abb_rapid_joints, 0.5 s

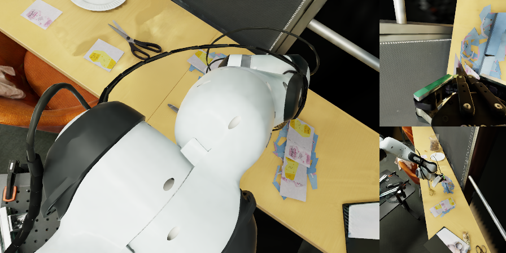R joints -53 44 15 -93 138 168 114, 592 -507 118, 74 -35 -58, -52 25 -82, 2. Camera 156 -197 852, 34 -16 -93, -5 -99 15
MoveAbsJ [-52.9,44.3,14.6,-92.6,138.2,168.2,113.7], vmax, fine, tool0;
g_MoveTo 2.0;

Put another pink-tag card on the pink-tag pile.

MoveAbsJ [-51.7,46.9,16.7,-89.8,134.0,167.0,114.9], vmax, fine, tool0;
g_MoveTo 0.2;
